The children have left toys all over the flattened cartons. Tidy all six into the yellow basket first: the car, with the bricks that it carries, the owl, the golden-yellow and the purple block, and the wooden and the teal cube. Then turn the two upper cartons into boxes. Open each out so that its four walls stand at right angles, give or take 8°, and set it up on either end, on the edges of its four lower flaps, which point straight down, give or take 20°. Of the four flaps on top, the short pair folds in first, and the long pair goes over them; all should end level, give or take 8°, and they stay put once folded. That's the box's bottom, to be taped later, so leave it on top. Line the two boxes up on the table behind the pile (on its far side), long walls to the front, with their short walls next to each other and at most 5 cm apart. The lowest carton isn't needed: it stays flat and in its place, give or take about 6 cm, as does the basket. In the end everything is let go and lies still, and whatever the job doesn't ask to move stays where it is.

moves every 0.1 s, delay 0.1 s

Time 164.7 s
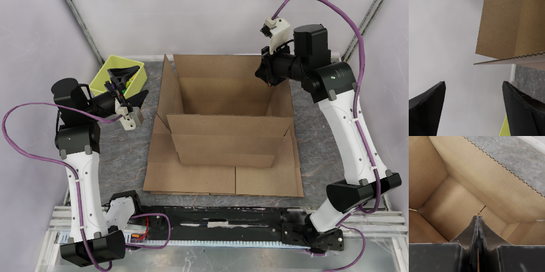C561 R527656385445549568579506560000 L452644373583508555516592463067

R518489550511507499500 L493509508481491493494
R518499554505506497500 L494511508479491493491
R521509554500507496500 L493512508478490492491
R522509541499507496500 L492511508476489491485
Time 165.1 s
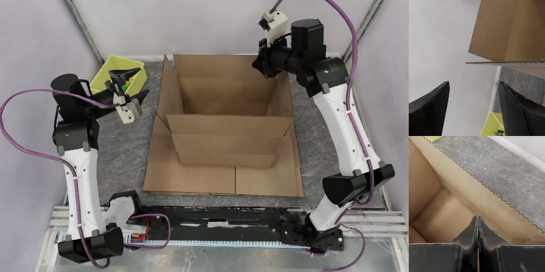C561 R526654395444543571579503561000 L452645373582511556522584450055

R523511526498507496500 L492512508475489491491
R522507498498507496500 L492511507477490492486
R520498481501508498500 L493511507479490493491
R519495468502509498500 L493512506480490493494
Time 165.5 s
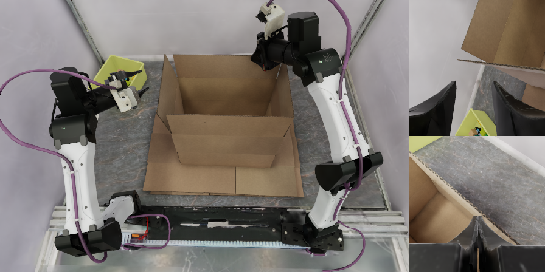C561 R526656401444544571580504560000 L452645374581514556530573438042

R519487473504510499500 L493512506484491495500
R520468482505509499500 L493509505484491495492
R523462492502509498500 L493508506482491495492
R525474500498510497500 L494508507484491495494
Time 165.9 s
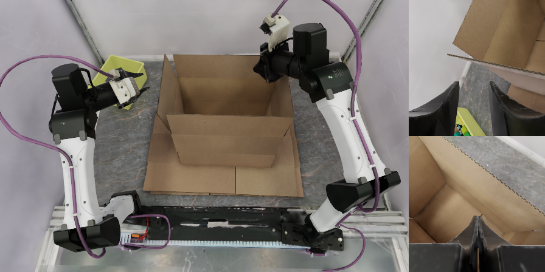C561 R526651388444542571579503561000 L452647375581518556537560428031

R534485498497508496500 L494510506483491495491
R544500494494507495500 L494512505483491495491
R552500492494506495500 L494510505483491495494
R546497496497506495500 L494509506486492497500
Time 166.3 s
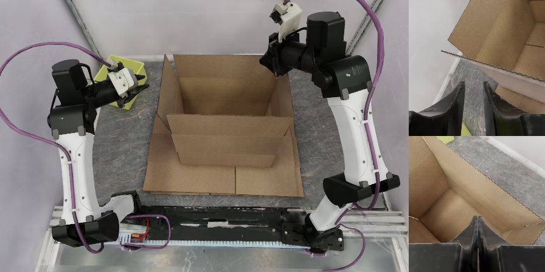C561 R530641384443540572579503561000 L452647375580521556542548423020

R545500493499504496500 L495510506486492497492
R546511490497503496500 L496510506485492497492
R552515486496502496500 L496510506484491496494
R559507483499503497500 L498514508484491495495
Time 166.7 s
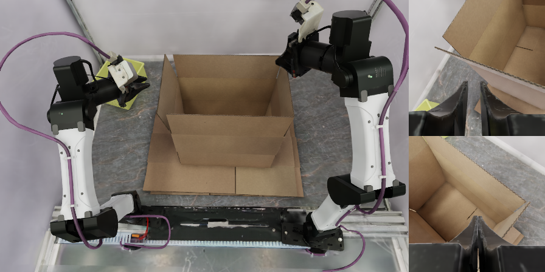C561 R540639380444541571579503561000 L453648376580523555545537419013

R556502481502501498500 L499518510483491495500
R550504482 L501520511484491495500
R536521491504496499500 L505523511483490495500
R522537500506493501500 L509525509483490494500
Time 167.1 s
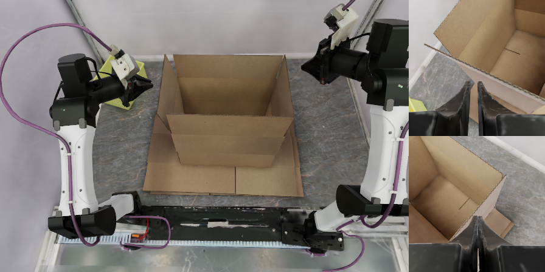C561 R555638374444539573580502560000 L455650376580526554549524416007

R514538505506493501500 L507522509486490495500
R511525513510496500500 L503519510489490497500
R510512519512498499500 L499514511492491498500
R510515518509500498500 L497513511494491499500
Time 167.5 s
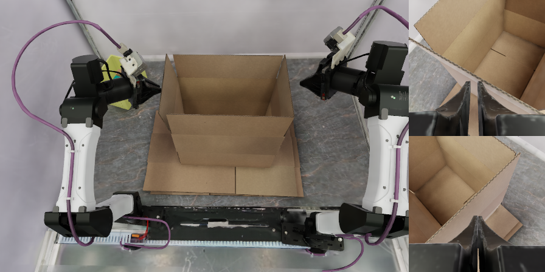C561 R555651372435536567573505568000 L460655376581529551551509415007

R512510515506502498500 L496513510495493500500
R514510515505504498500 L496513510496493500493
R514510513504504498500 L496513510496494500493
R514514511502504498500 L497513511496494500500
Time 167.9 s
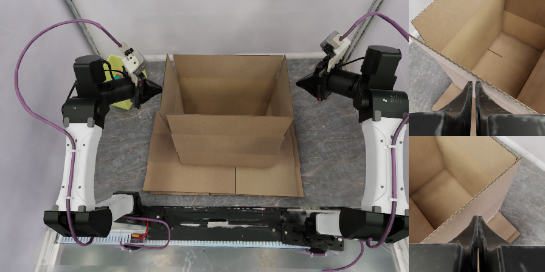C561 R555654375433532567571502570000 L461656376580529552553504415001

R514513511501504498500 L497513511497494501500
R514512510501505498500 L497512511497494501500
R513512510501505498500 L496514511497494501500
R513513509501505498500 L496514511496494501500
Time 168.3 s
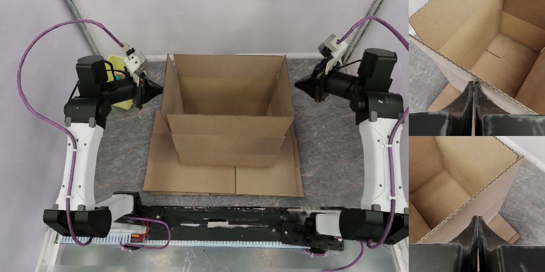C561 R554657376432531566570502571000 L462657376581529551553501415000

R513511509501505498500 L496514511497494501500
R513508508501505498500 L495512511497494502500
R513506507501505498500 L494512511498494502500
R512505506500505498500 L494511511498495502500
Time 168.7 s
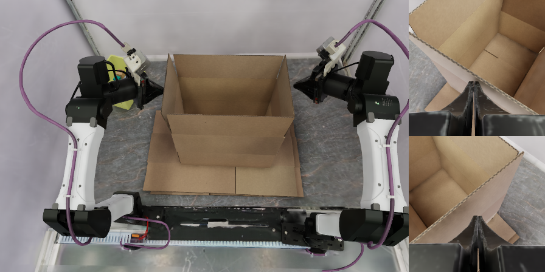C561 R554659377432531567570502571000 L462658376581530551554499416000

R512505505500505498500 L494511511498495502500
R513505505499505498500 L494511510498495502500
R513506505499505498500 L494510509499495502500
R512506504499504498500 L495507507499496502500
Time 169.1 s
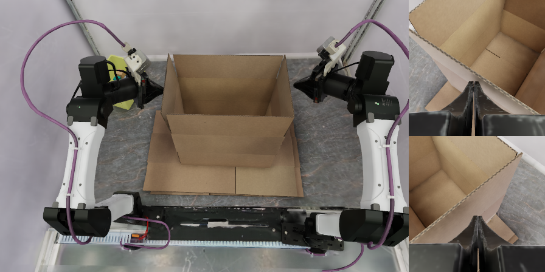C561 R554659377432530567570501571000 L462659378580531552555499417000

R510505504499504498500 L497502504
R509505504499504499500 L498499502
R507505503499503499500 L499498501
R505504502 L500497500
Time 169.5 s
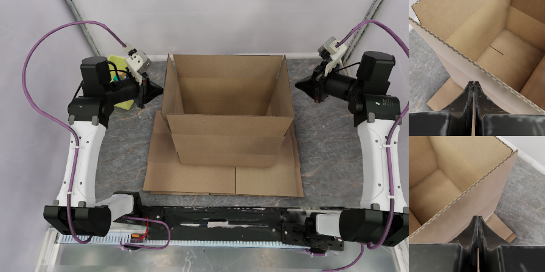C561 R556660378434531568572500570000 L461661379577533554558499418000

R502501501 L500498500
L500497500
L500497499
L500497499
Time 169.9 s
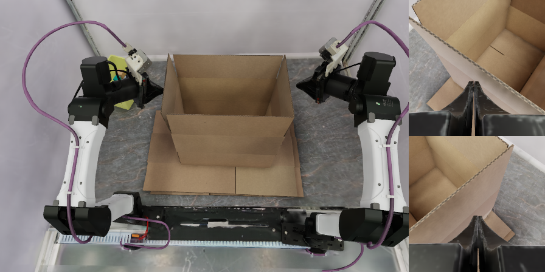C561 R557661378435532569573500569000 L461661379577533554558499418000

L500497499
L500497499
L500497499
L500498499
L500498499
L500497499
L501498499
L501498499
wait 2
R512483502497506499500 L492478499500504501500
R524466504494512498500 L483456498499507503500
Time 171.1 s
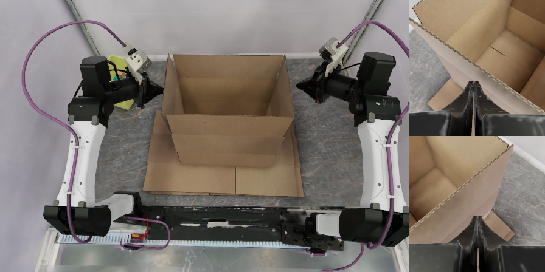C561 R557661378435532569573500569000 L461661379577533554558499418000

R509454507494513497500 L492446497497509506500
R489457505493511497500 L508458489493511509500
R468480505492508499500 L532490480487510508500
R459497508492506500500 L542508480486506506500
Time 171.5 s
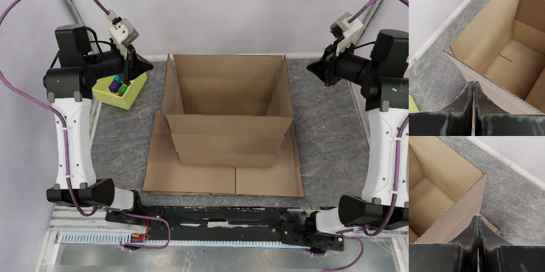C561 R561645381443532576579495562000 L457640383578531555555508417000

R462506514493507500500 L543519484486501505500
R465505517495508500500 L540515492489497505500
R464500519498507501500 L538512497491494505500
R463497517499507501500 L538509502493493505500
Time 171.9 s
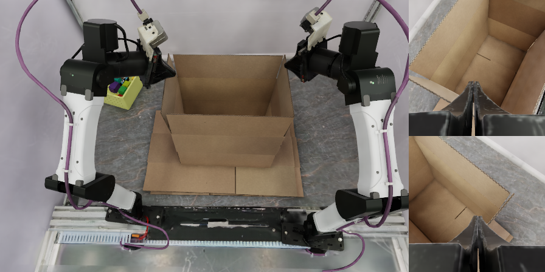C561 R544645384444538573579498562000 L475640375582540541544502410000

R462495517501507501500 L539510502494493506500
R460493518501507501500 L538510502494493507500
R462495517501507501500 L536511501494494507500
R464500519501506501500 L534515501496494506500
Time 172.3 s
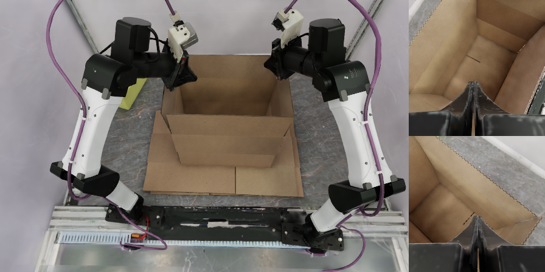C561 R531647387445541573579498561000 L489641373580546538543500410000

R466508520500506501500 L532522499497493505500
R472508519501506501500 L526522499498494503500
R476514519501505501500 L521526501500494502500
R480519518501505501500 L514525501502494500500
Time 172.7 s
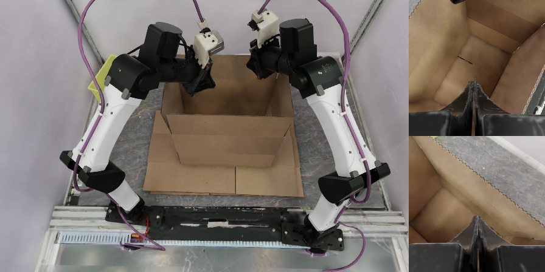C561 R521653391448545572580498559000 L500648370577552536543498410000

R485519515501504502500 L510519500504494498500
R490514521502502502500 L508511491505496497500
R494502527505500503500 L507505487505496496500
R495493525506500503500 L505502489505496496500
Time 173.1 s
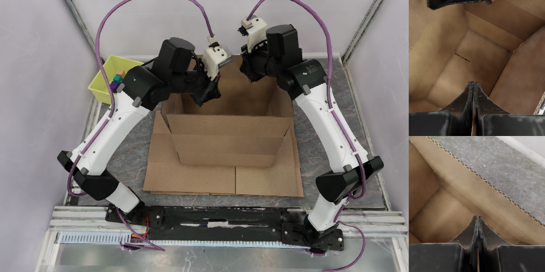C561 R517660395449547572581498558000 L503656368575554537545499411000

R498494524505500502500 L501501487504496497500
R501493521504500501500 L500499488503496498500
R502492519503499500500 L498500487502496499500
R502493515 L498501490501497499500
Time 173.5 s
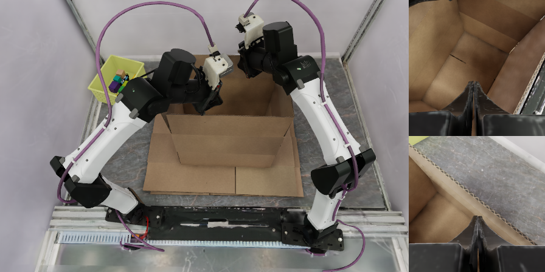C561 R516662400450547573582498558000 L504657364576552539545500411000

R499494511502499501500 L498504492501497500500
R498496507 L498506493500497500500
R496493508502499502500 L500507492
R495491509502499503500 L500507492
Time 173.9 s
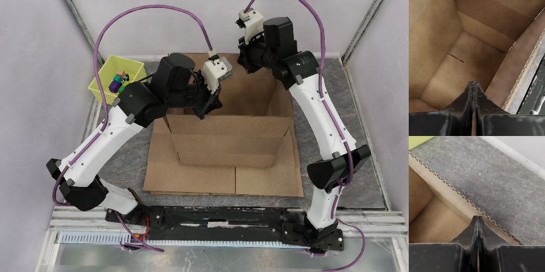C561 R516661404449546573581498558000 L503656360576551539546500411000

R495491509502499503500 L500506492
R495491509502500503500 L499505492501497501500
R497493506501500503500 L499506495
R499495504 L499506497
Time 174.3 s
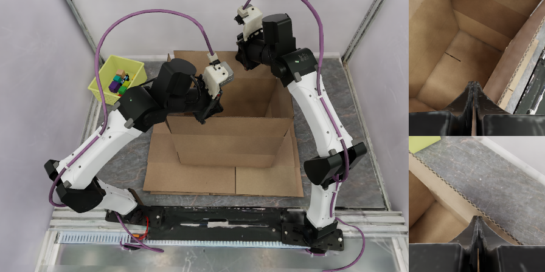C561 R515659406448544573581498559000 L504657357577551539546500411000

R500496502 L498506499
R500496502 L497506500
R500496503 L497506499
R500496503 L498506499
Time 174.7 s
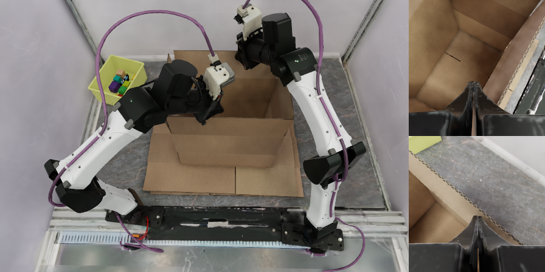C561 R515659406447543573580498559000 L504657357576551540546500411000

R500496502 L498506499
R500498502 L499504500
L499503501
hold
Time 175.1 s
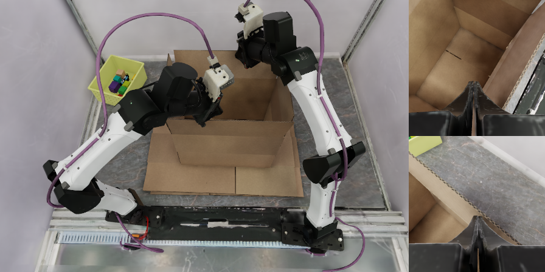C561 R515658406447543573581499559000 L504658357575552541547501412000

hold
hold
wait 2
R506481485502499501500 L494487510501501499500
R512461471505498502500 L487474520
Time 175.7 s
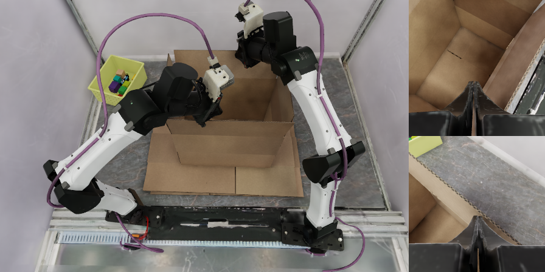C561 R515658407447542573581499559000 L503658357575552541548501412000

R520450459505497502500 L477461527502500497500
R526440449507496503500 L471455527503500495500
R522447456507496503500 L478474512502503498500
R526463462507495502500 L474488504500505499500
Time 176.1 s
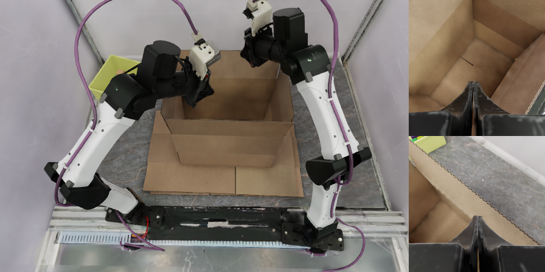C561 R519650400445541573580500560000 L496646367575546548553501415000

R529481471505494501500 L471499501499505500500
R534496477503493500500 L461499503500504499500
R537499479503493500500 L456497503501503498500
R535496477505491500500 L458497501502505497500
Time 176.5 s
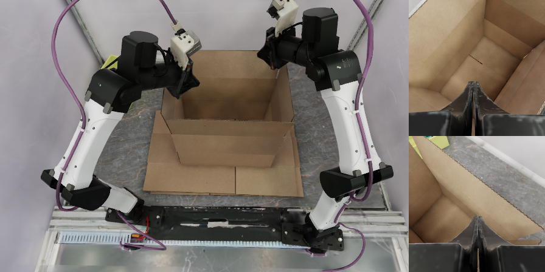C561 R530644392443538573579502561000 L486644372575544550555500417000

R533493473506490500500 L462498502502506497500
R532492471506489500500 L465504507500507497500
R532494470505489500500 L467508510499507497500
R531498469503489500500 L468510512498507497500
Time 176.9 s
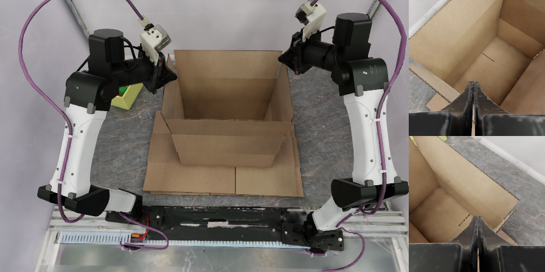C561 R544643388440536572577502563000 L471642377575539554558500419000

R518504474501490499500 L481510506497508498500
R517503474502489499500 L481505505498508497500
R519500473503489499500 L477501505500507496500
R527497470504489500500 L467495507503505495500
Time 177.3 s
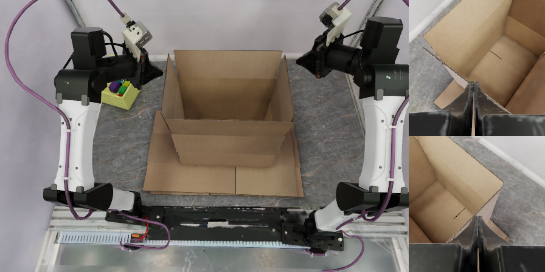C561 R554642383437533570574500567000 L462644381576537554558499419000

R526510473504491500500 L471503505505505496500
R516522475504490500500 L482513501506507496500
R506532478504489500500 L490523498506508497500
R495536485504491499500 L500531497504507497500
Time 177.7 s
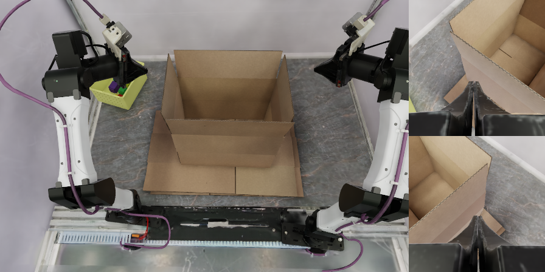C561 R565647378435533568573502569000 L451648385575534556560498420000

R489537493504493499500 L507529497505505498500
R484539497504496499500 L514530497504504499500
R486524498505497499500 L513517498504504499500
R480509499506497499500 L516505500504502499500
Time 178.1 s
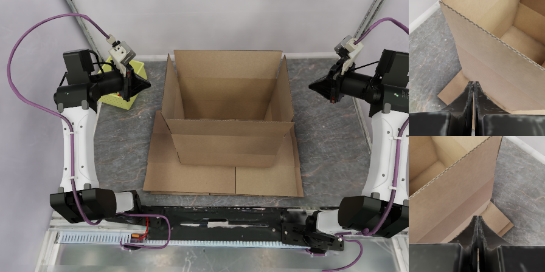C561 R564661376432534565570504571000 L452661384577534554558497419000

R478497500506498498500 L517496502504501499500
R477497500504498499500 L519496500
R479499499501498499500 L520495499
R479500502 L521494502
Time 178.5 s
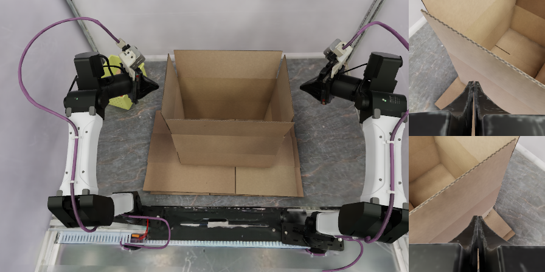C561 R559661377430531564568500573000 L458661383579532553556500417000

R476500504 L521494506
R468501504502498502500 L527497505500500497500
R464502504504497504500 L531500504501501495500
R464508504506496507500 L532506503503503492500
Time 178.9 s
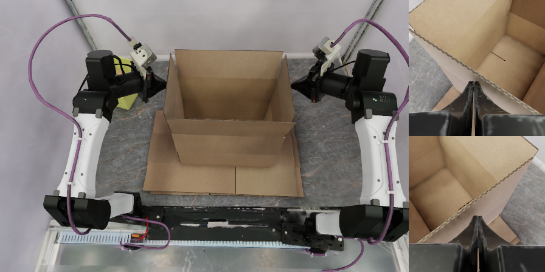C561 R551660378429531563566500575000 L466660383580530552554501416000

R465511501507495508500 L531509502504504490500
R468511500510494510500 L528508501507505489500
R469509499512493510500 L527505502509506488500
R471511499512493511500 L524507502509507487500
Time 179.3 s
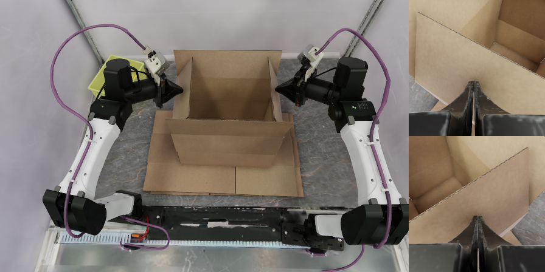C561 R542667379424524560563503578000 L475667383584524548550497414000

R472511497512491511500 L523508501509507487500
R476511496512491511500 L519508500509508487500
R480509495511492510500 L516505498509508488500
R484504494510493508500 L512498498508507491500
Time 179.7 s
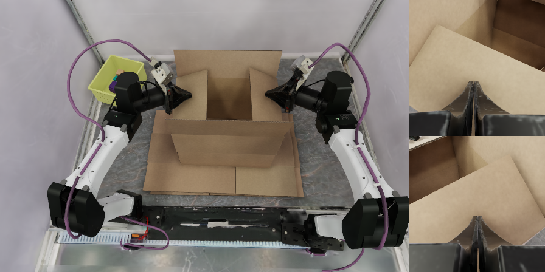C561 R536674380419512558558504581000 L481674383588513546546496412000

R486504494508495505500 L510499499507505493500
R488508494506496504500 L508501499505504495500
R489513494503497503500 L507508499503504496500
R491516495501497502500 L506510499501503498500
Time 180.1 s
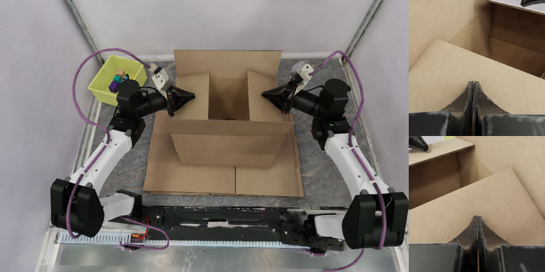C561 R534674380417503556556500583000 L483675383590503544544499410000

R491517495 L506510500500503499500
R492517495 L505510500
R492518494 L504511500
R493519494 L503513500498502500500
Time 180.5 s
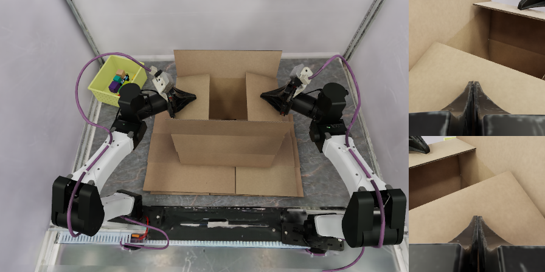C561 R533675381417500555555499583000 L483676383590501543543501410000

R493517494 L503512500497502500500
R493516494497498500500 L503511500497502501500
R493514494497498500500 L503509500497502501500
R493514494497498500500 L503508500498502501500
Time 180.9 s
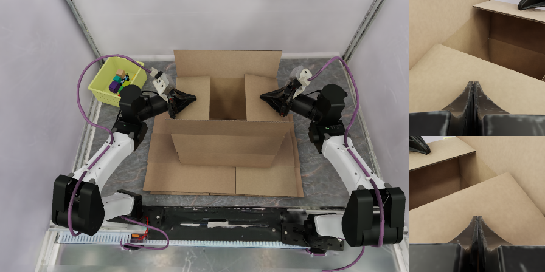C561 R533676381417500555555499583000 L483677383590500543543501410000

R493514494497498500500 L503508500497502501500
R493514494497498499500 L503508499497502501500
R494512495497499499500 L503507499498502501500
R497507497 L502505499
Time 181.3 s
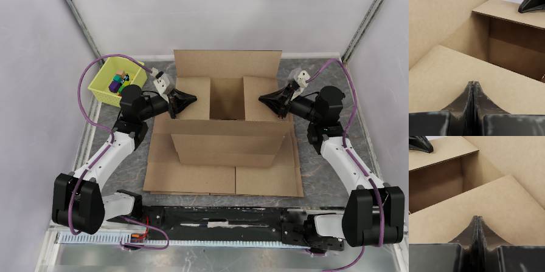C561 R532678380416501554554500584000 L484678383590501543543500410000

R500504499 L501503499
R501503500 L500502499
hold
hold
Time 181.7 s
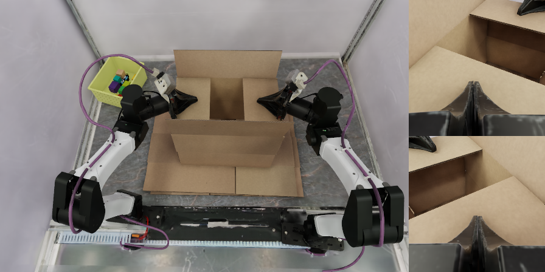C561 R531680379415501553553501585000 L484679383591502541541499409000

hold
hold
hold
hold
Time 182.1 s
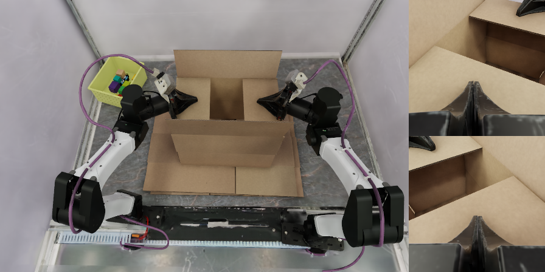C561 R531680379416502554554502584000 L484679382591502541541499409000

R501498500
R500498500
R500479497502500501500 L499483498
R500461495503500501500 L499465496501499499500
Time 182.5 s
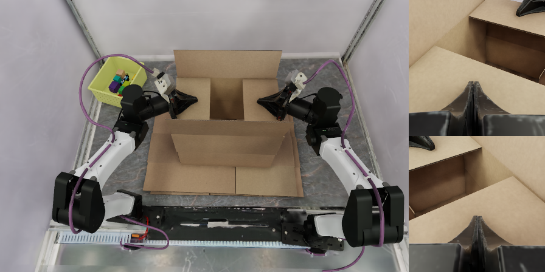C561 R531681379416503554554501584000 L484679382591502541541499409000

R500447492502502497500 L487459499501501502500
R499435492501504492500 L475456504502502504500
R499438490500505489500 L466462507502503507500
R499452490493507487500 L459473507500504507500
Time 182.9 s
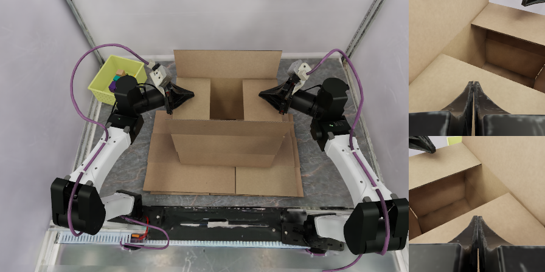C561 R531666378417504555555498583000 L480671384591505541541499409000

R500470492486508485500 L460483504498506507500
R500482495483509486500 L464490502497507506500
R499486489484508487500 L466491505497507505500
R499490481484508488500 L468488506499508504500
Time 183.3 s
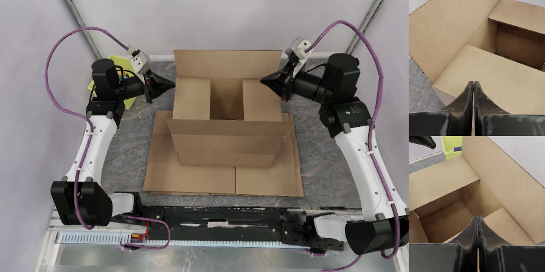C561 R529650375421516560560494580000 L467665388591511541541499409000

R499487476486507489500 L468487508500508503500
R499483468490506492500 L476488514501509501500
R499486464493505496500 L485489518501510499500
R498491460494504498500 L492488522501510498500
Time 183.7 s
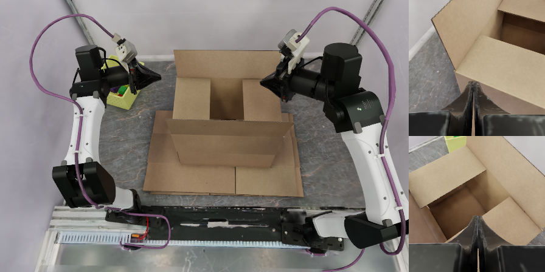C561 R527644367426529561563496578000 L457663394592515537537499407000

R500489466496504500500 L495488517502508498500
R498489464498503502500 L501486519501508497500
R495493463499503503500 L508484521501509495500
R491498459498502503500 L512481527500510494500
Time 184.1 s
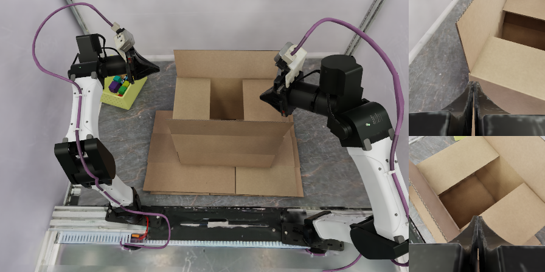C561 R526644355428535560564497577000 L456663403594514531532498405000

R490502457498502503500 L514484532500511494500
R490500461499502503500 L513483534500511493500
R492500467499503503500 L512483530501510494500
R488507480500504504500 L520490524500507495500
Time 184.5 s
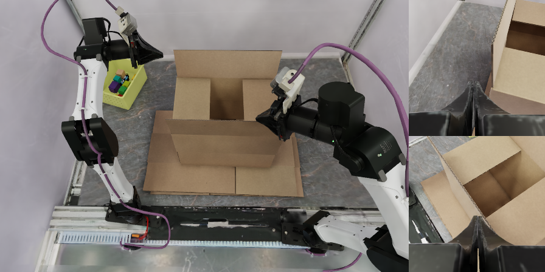C561 R521645339426534557560497580000 L459661415597511524524498403000

R484515491501505505500 L528496520501505497500
R482518500501505506500 L532497516502504497500
R481517513503504507500 L537496507504502498500
R482514524505504508500 L537497500503500499500
